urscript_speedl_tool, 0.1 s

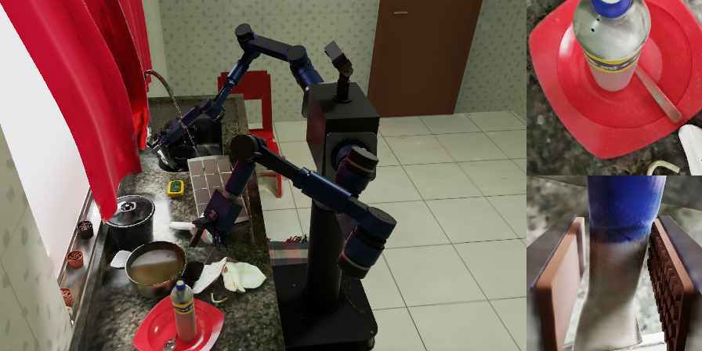R -500 1092 1815, -76 64 -8, -22 -14 97, 25. L -171 878 906, -46 82 -34, -59 1 81, 74. Base. Camera 1360, 0 56 83, 100 0 0

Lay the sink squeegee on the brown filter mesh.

speedl(in_tool([-0.125, -0.044, -0.186, -0.44, -0.69, 0.66]), a=5) # right
rq_move(231) # right
speedl(in_tool([0.000, 0.000, 0.000, 0.00, 0.00, 0.00]), a=5) # left
rq_move(1) # left
set_base([0.000, 0.000, 0.00])
